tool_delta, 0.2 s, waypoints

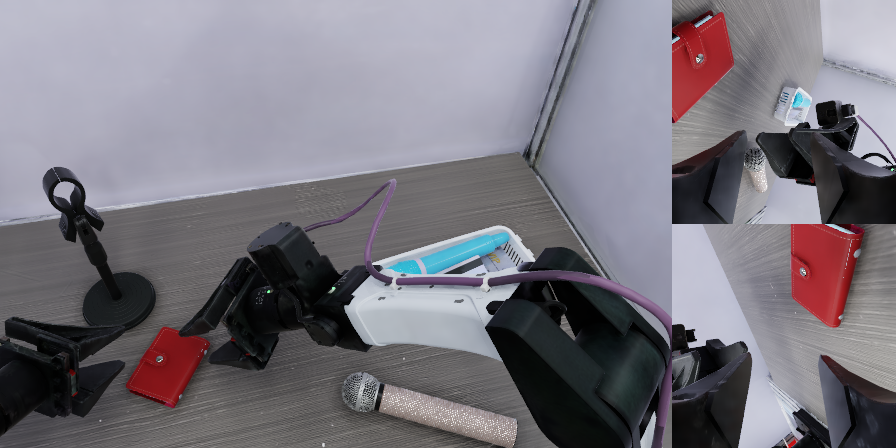R -165 630 380, -75 60 27, 56 80 -21, 49. L -274 604 351, 30 44 85, 13 -90 42, 50. Camera 741, 0 73 68, 100 -1 0

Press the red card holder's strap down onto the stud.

done
